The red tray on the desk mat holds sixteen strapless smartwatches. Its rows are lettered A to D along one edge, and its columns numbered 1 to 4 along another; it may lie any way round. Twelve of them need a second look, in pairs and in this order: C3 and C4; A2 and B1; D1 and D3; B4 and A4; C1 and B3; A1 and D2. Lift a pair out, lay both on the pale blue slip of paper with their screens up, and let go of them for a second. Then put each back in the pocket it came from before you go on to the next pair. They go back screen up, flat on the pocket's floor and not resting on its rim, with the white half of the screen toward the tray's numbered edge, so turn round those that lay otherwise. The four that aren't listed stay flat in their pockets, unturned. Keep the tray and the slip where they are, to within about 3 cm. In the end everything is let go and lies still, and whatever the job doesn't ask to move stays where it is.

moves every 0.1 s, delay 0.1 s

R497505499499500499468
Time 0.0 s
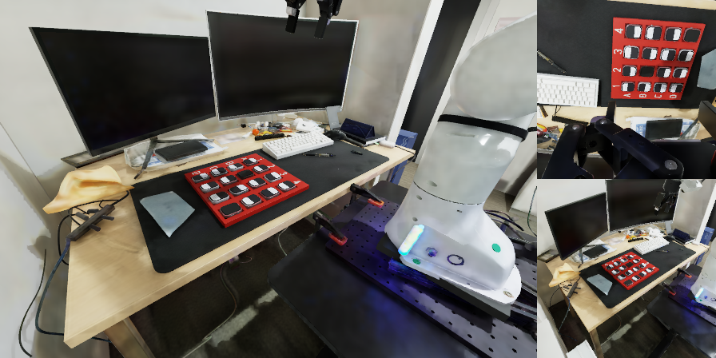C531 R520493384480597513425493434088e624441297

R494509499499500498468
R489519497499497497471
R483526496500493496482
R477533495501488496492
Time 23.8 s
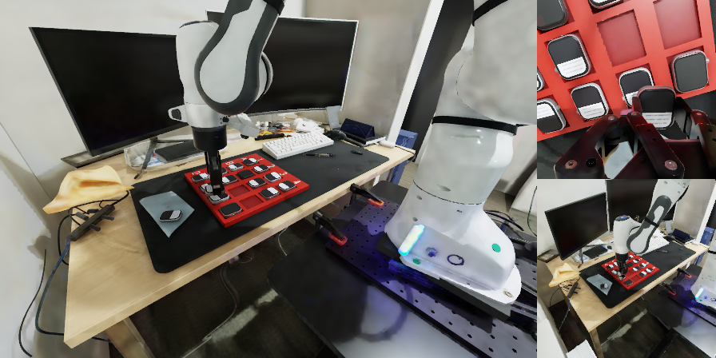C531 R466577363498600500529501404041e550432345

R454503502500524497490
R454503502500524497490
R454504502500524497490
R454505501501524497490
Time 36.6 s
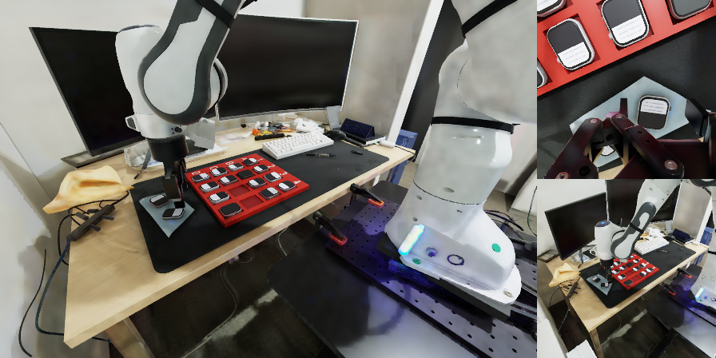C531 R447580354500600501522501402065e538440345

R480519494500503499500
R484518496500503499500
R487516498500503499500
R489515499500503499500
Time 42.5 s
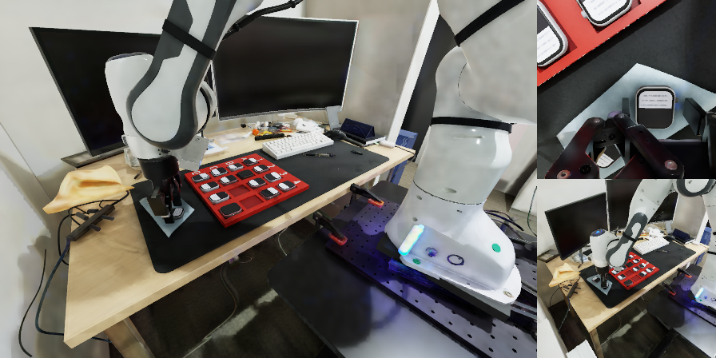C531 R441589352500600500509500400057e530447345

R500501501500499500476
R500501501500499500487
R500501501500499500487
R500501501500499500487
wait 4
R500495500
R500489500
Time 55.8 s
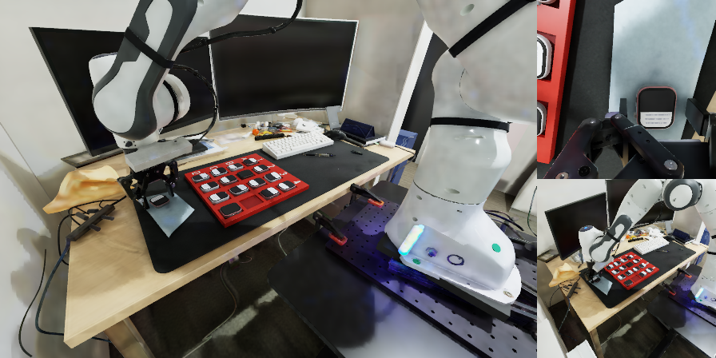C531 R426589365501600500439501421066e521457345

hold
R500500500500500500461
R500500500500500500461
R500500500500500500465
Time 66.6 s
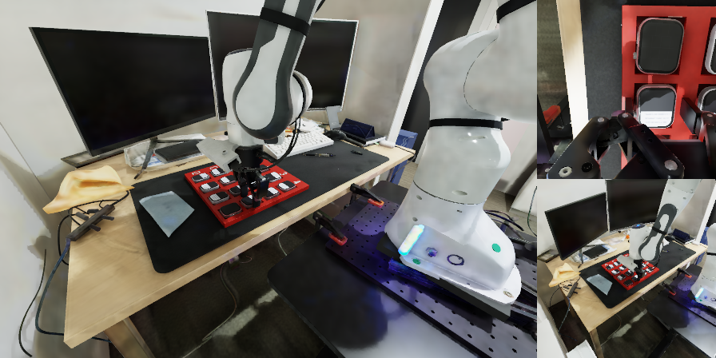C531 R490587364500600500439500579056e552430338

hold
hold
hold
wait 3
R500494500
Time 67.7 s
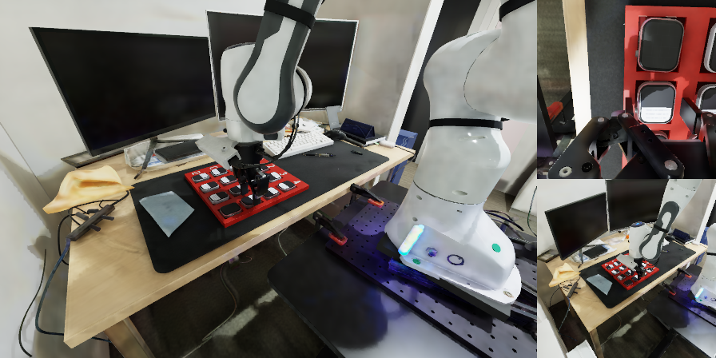C531 R490584364501600500438501578056e555429339

R501477533
R501483540
R502489544
R502493547
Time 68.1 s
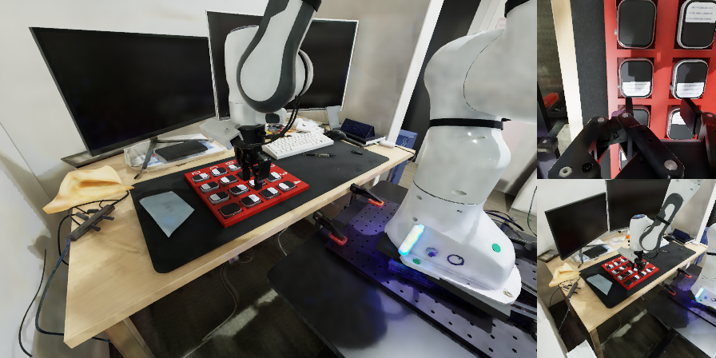C531 R491578372500600500440500580056e561427341

R501497547
R500499547
R500502547
R499506548
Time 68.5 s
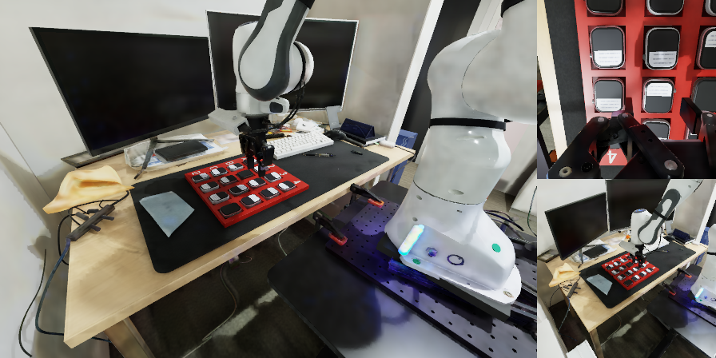C531 R493575385500600500440500580056e563427343

R499510549
R498514549
R498516547
R497516536
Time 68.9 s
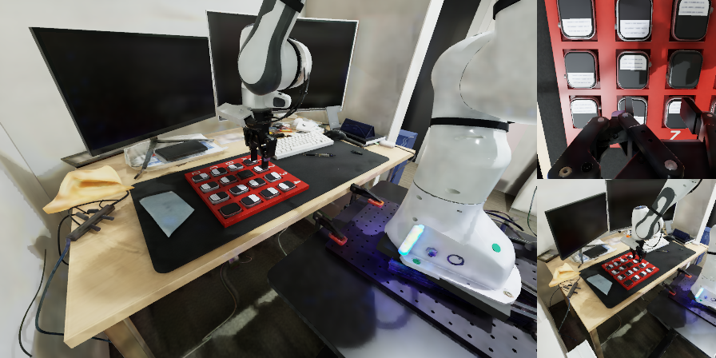C531 R495575397500600500440500580056e560428346

R496518531
R496519527
R495517522
R495519519
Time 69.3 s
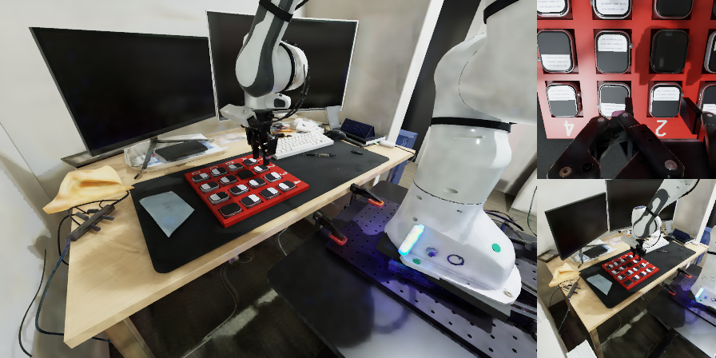C531 R496578405500600500440500580056e556431349

R495520515
R495519512
R494519509
R494519508
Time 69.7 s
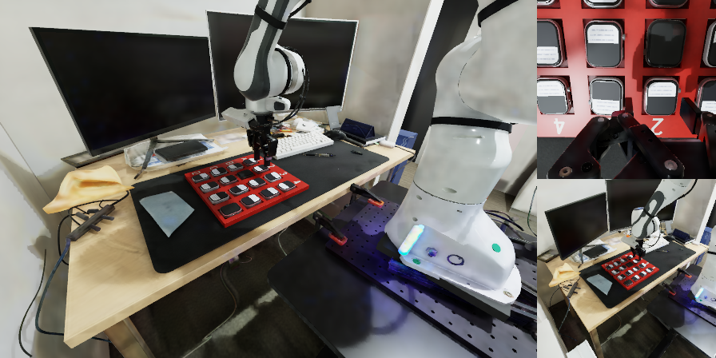C531 R496580408501600499440501580056e553432350

R494518507
R494517508
R494517509
R493515509
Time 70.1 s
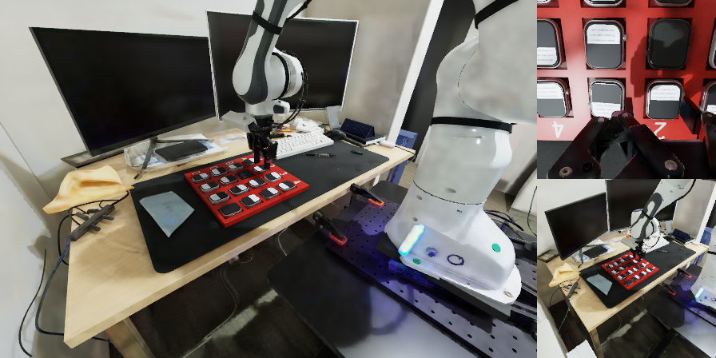C531 R496583408502600498440503580056e551433351

R493515509502499502500
R493514509502499502500
R493513509502499502500
R494512509502499502500
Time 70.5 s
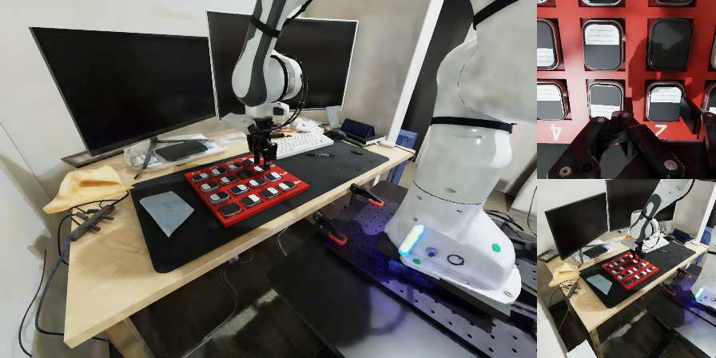C531 R496584408502600498440503580056e550434351

R494512509502499502500
R494511509501499503500
R494511509501498503500
R495510508
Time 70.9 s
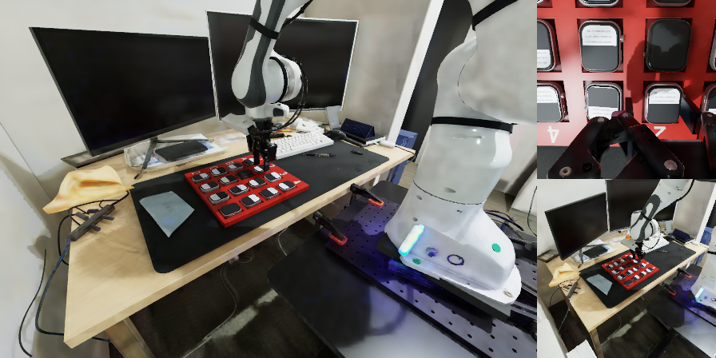C531 R496585408501600498440502580056e549435352

R497507506
R498504503
hold
R499498499
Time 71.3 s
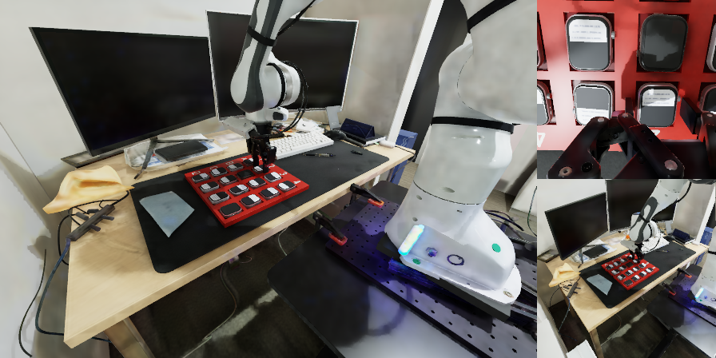C531 R495587410500600499439501579056e546436353

R500497499
R501497499
R501498498
R501498498
R501498498
R501498498
R501498498
R501498498
R501498498
R501498498
R502498498
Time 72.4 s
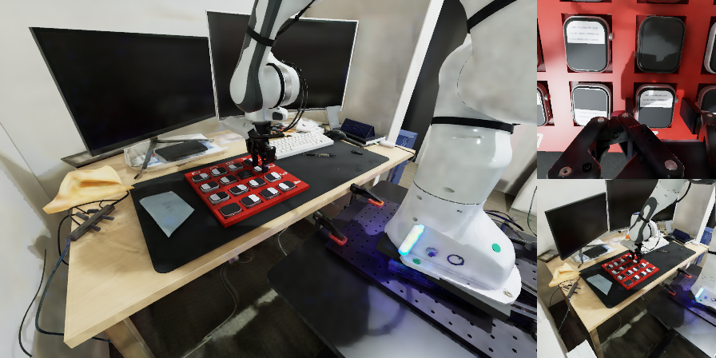C531 R494587410500600500438500579056e546437353

R502499498
R502499498
hold
hold
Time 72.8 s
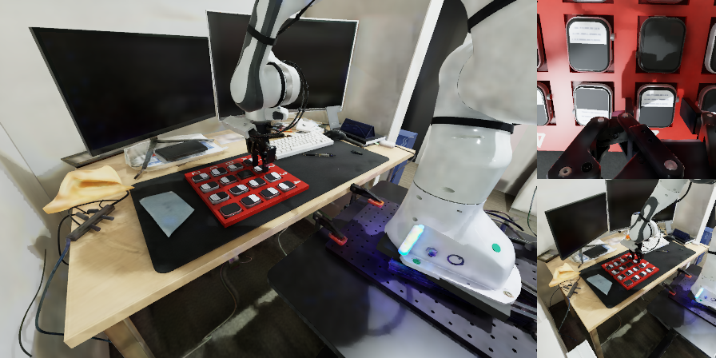C531 R495587410500600499439500579056e547436353

hold
hold
hold
R500501501
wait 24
R500500500500500500472
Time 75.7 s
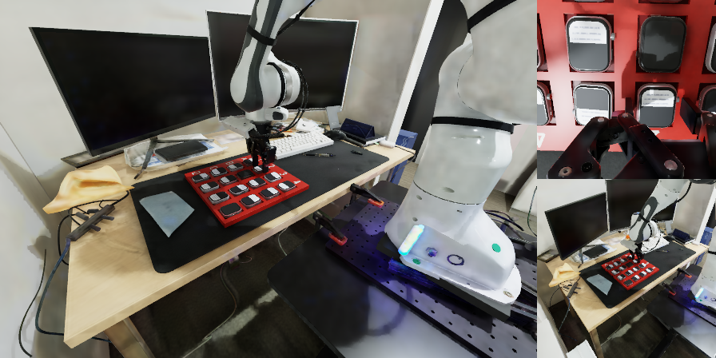C531 R495587410500600499439500579056e547436353

R500500500500500500472
R500500500500500500475
R500500500500500500486
R500500500500500500487
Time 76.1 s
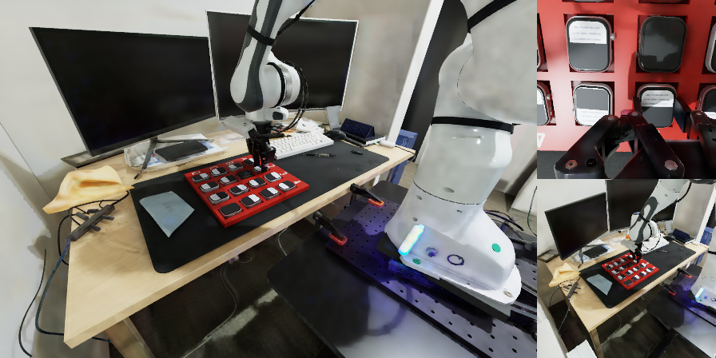C531 R495587410500600499439500579040e547436353

R500500500500500500488
R500500500500500500488
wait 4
R500495500
R500489500
R494483493500496500490
R489477486501492500490
R481475474501485500490
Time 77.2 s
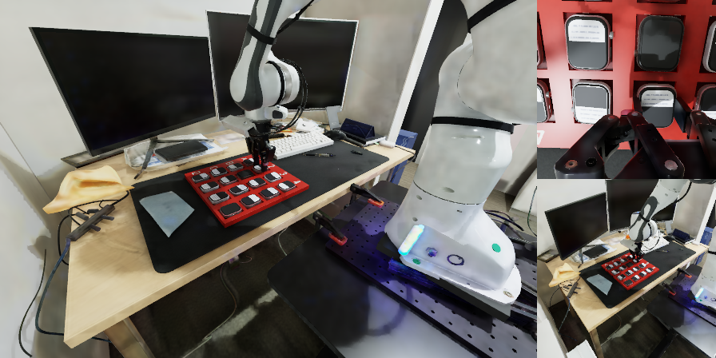C531 R494586410500600499437501578040e547436353

R476476465500481500490
R473480459500478501490
R472484458500476501490
R472488458500475501490
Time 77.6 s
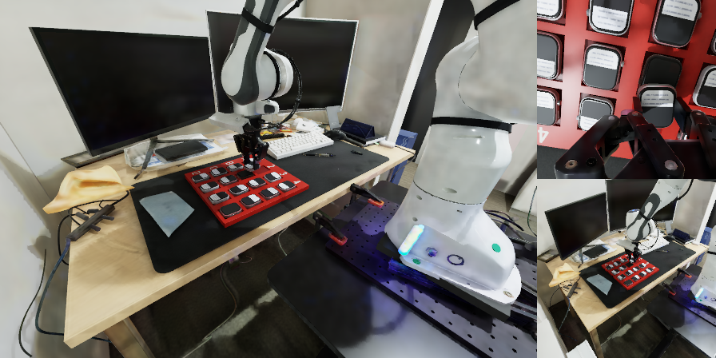C531 R486581403501600500424501565040e549434349

R472490459500474500490
R472491459500474500490
R471491460500474500490
R471493460500474500490
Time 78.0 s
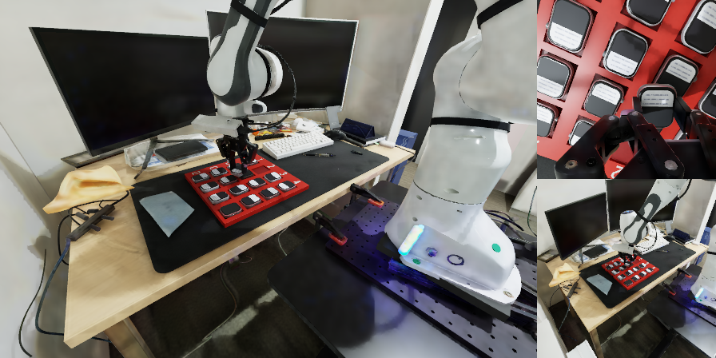C531 R477579391501600500410501544040e548434346

R471494461500474500490
R471497461500474500490
R470499462500474500490
R469502462501474500490
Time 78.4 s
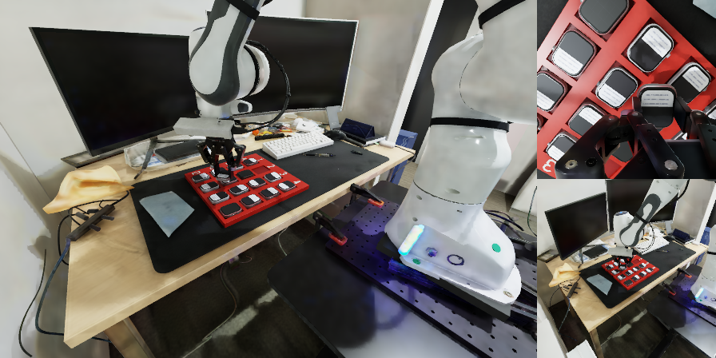C531 R468578380500600499402500520040e547434344

R469503463501474500490
R468505462501474500490
R468505462501474500490
R468506462501474500490
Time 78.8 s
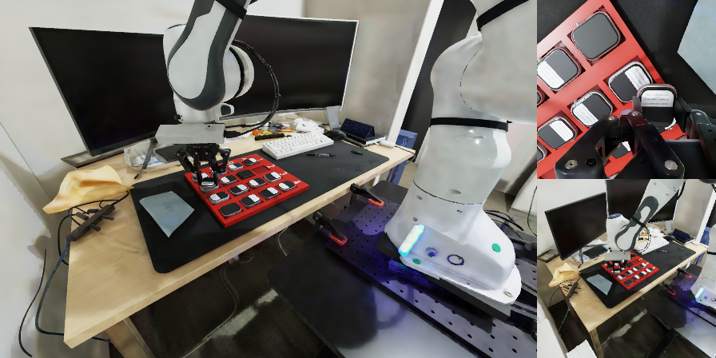C531 R459578370500600499400500495040e543436342

R468507462501474499490
R468509463501474499490
R469510465501475499490
R476509473501481500490
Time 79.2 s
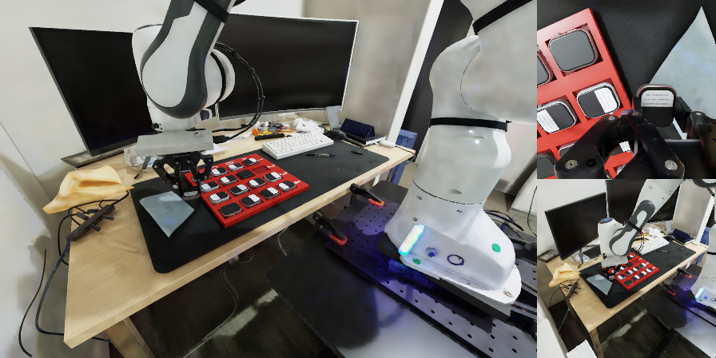C531 R450579359500600499405500470040e539439340

R479510477500481500490
R483510481500481500490
R486509484501484500490
R488510486501482500490
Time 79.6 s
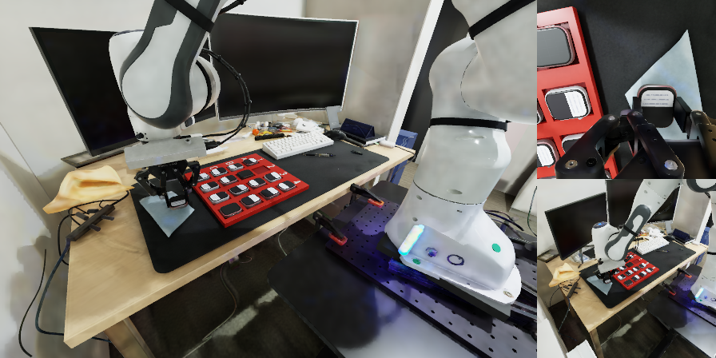C531 R444582353500600499412500453040e534442339

R490510488501481500490
R491509489500483500490
R493509492500482500490
R495509495500481500490
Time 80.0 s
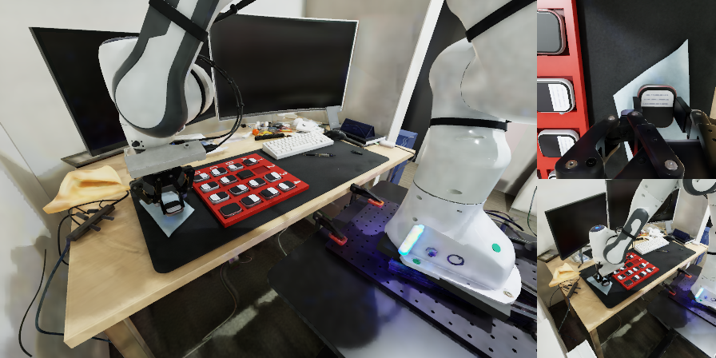C531 R442584351501600500421501439040e532444339

R496508496500483501490
R497508497500484501490
R496507496500485501490
R495506495500487502490
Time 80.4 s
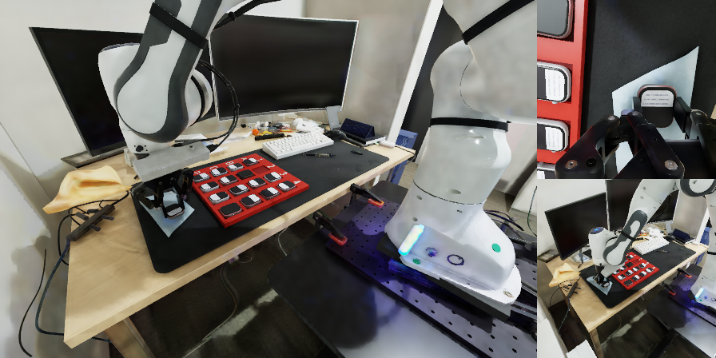C531 R442586351502600500431501427040e531446341

R495506495500490502490
R495505495500493502490
R495504495500495502490
R494503495500497502490
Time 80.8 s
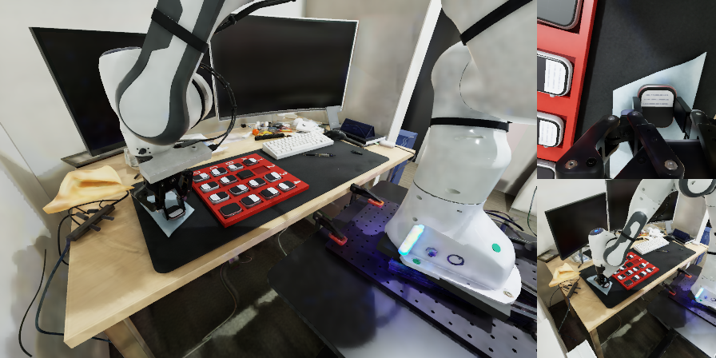C531 R442588351503600500437502422040e530446341

R494503495500498503490
R495502495500498503490
R495502495500498503490
R496502496
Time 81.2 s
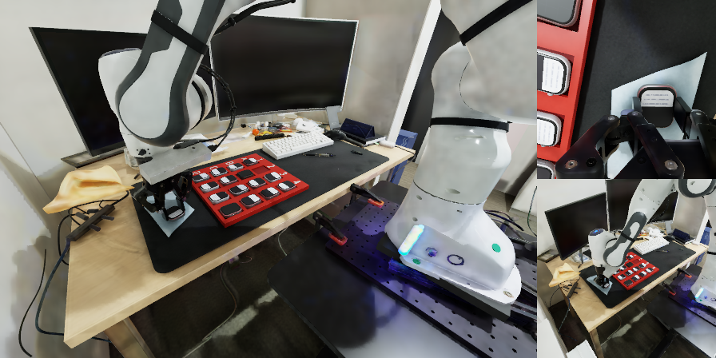C531 R442588351503600500438502421040e530447341

R497502498
hold
hold
hold
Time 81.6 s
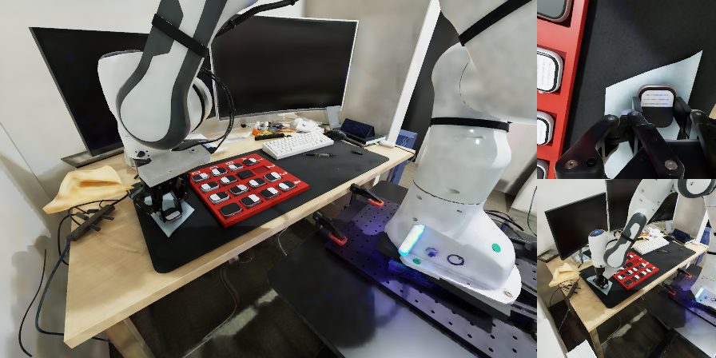C531 R440589350500600500440500420040e529447342

R502499500
R502499499
R502499499
R502499500
R502499500
R501498500
R501498500
R501498500
R501498500
R501498500
R501498500
R501498500
R501498500
hold
